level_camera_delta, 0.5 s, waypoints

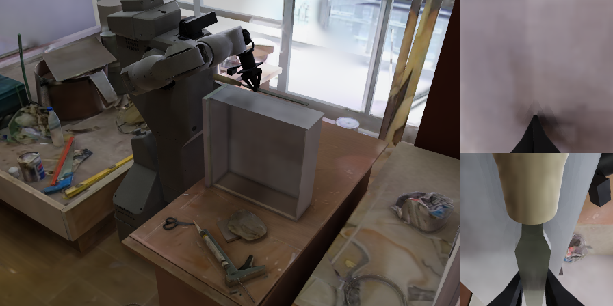R 106 796 1632, 31 93 -20, 54 0 84, 19. L 160 1041 1639, -10 5 -99, -99 1 10, 0. Camera 1299, 0 56 83, 100 0 0

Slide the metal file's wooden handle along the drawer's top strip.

R434467388519502488481 L504499547501499501545
